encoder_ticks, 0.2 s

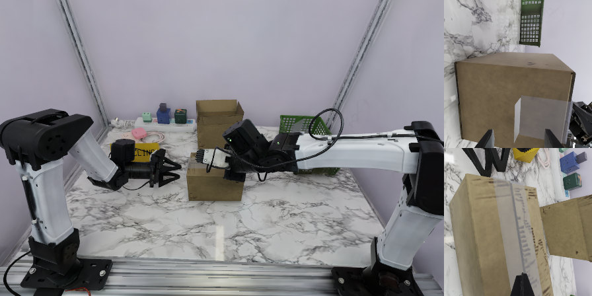R joints 64 102 78 -21 20 -38, 266 13 182, 61 44 -66, 77 -11 63, 0. L joints -14 110 31 54 63 -70, 307 168 91, 19 -96 -18, 6 -17 98, 42. Camera -207 31 640, 77 -2 -64, 1 -100 5
2778,3210,2935,1810,2277,1620,0,1891,3296,2402,2665,2766,1249,42

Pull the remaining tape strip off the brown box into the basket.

2780,3222,2885,1891,2275,1624,0,1854,3379,2401,2878,2738,1143,32
